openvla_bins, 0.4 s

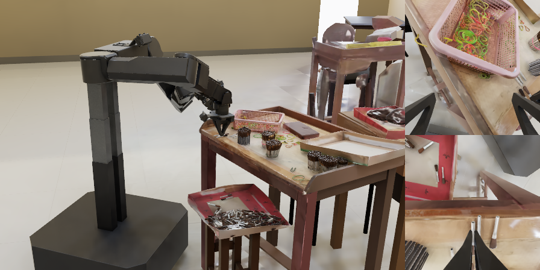R 82 -7 1986, 0 94 35, -52 -30 80, 2. L 85 -109 2138, 72 69 -6, -5 -3 -100, 99. Camera 695, 0 -94 -34

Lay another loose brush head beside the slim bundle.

130 128 128 128 126 127 44 128 128 128 128 128 128 252
